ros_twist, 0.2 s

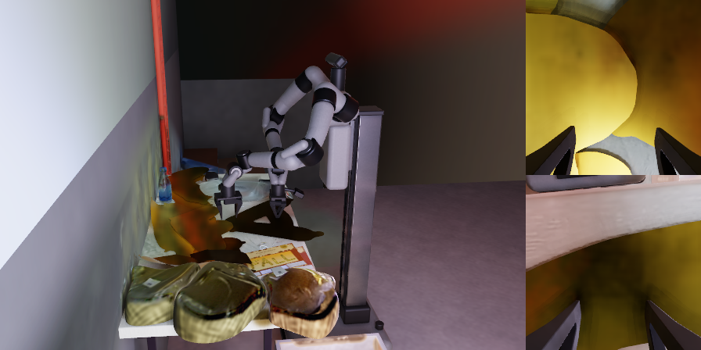R 243 100 20, 1 0 -100, 8 100 0, 45. L 449 180 56, -1 1 -100, -99 -16 1, 55. Camera 480 1865 840, -9 -93 -34, -100 10 0

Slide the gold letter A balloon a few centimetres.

right_twist: {linear: {x: 0.007, y: -0.007, z: 0.098}, angular: {x: -0.01, y: -0.01, z: 0.01}}
right_gripper: {position: 0.050}
left_twist: {linear: {x: 0.000, y: 0.000, z: 0.000}, angular: {x: 0.00, y: 0.00, z: 0.00}}
left_gripper: {position: 0.056}
